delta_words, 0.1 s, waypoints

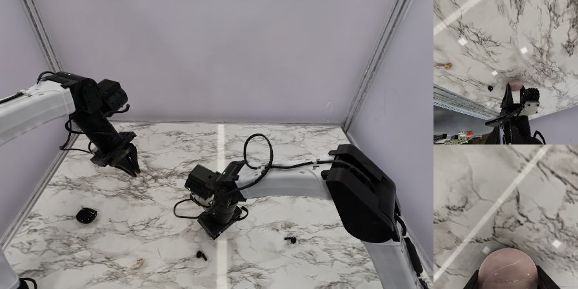R 8 655 396, -12 98 15, 73 -1 68, 49. L -201 481 447, 43 90 -9, 47 -14 87, 12. Camera 673, 1 66 75, 100 -2 0

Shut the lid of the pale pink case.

R right 3 near 1 tipnear 1 tipright 1 close 11 L down 2 tipnear 1 close 1
